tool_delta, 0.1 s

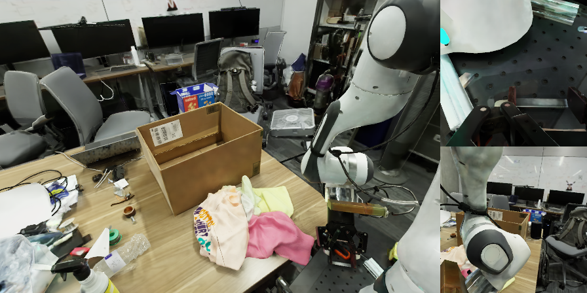R 315 672 313, -15 62 -77, -98 -1 19, 57. Camera 754, -4 58 81, 100 6 0

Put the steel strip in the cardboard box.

R556522430504491494489
